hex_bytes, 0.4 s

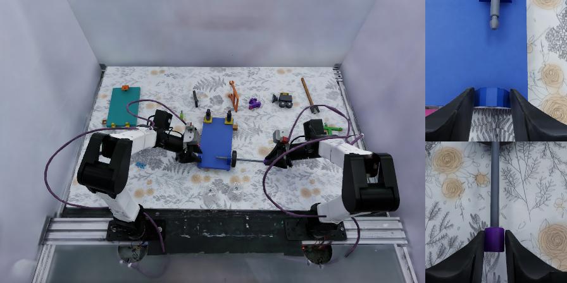R 195 874 429, -90 42 8, 10 2 100, 17. L -57 881 453, 90 42 -7, -7 -1 -100, 31. Camera 937, -1 86 50, 100 1 0

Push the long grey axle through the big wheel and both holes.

8628018F3800800800FFF800800800800800800FFF
